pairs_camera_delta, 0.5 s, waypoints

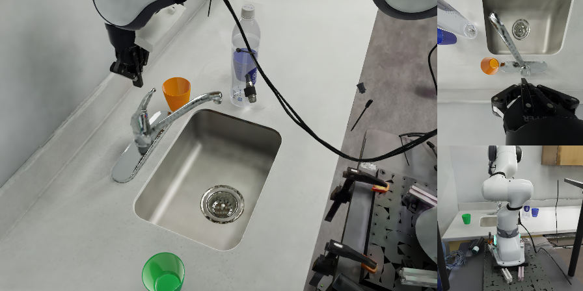R -185 -147 822, 1 63 77, -40 71 -58, 1. Camera 733, 0 -63 -77

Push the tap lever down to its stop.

position x=+31 y=+21 z=+2 rotation rx=+0.0 ry=+0.1 rz=+0.1 grip=-1
